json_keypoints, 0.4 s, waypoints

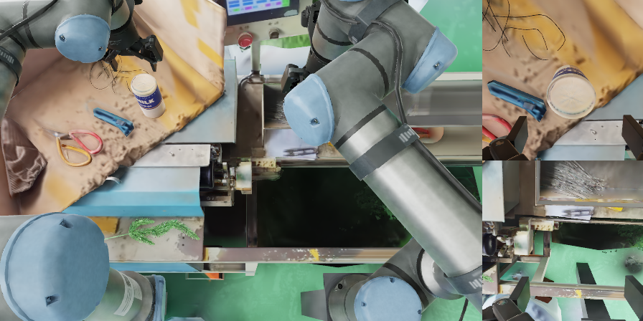R 400 -190 278, 0 0 -100, 5 -100 0, 88. L 532 215 196, 0 -1 -100, -2 -100 1, 87. Camera 13 -41 932, 36 1 -93, 0 -100 -1
{"right": {"points": [399.7, -189.5, 397.9, 397.4, -136.1, 277.8, 403.1, -243.4, 278.1]}, "left": {"points": [531.3, 216.1, 315.8, 530.9, 161.8, 196.1, 532.6, 269.1, 195.5]}}

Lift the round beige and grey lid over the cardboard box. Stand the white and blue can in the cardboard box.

{"done": true}
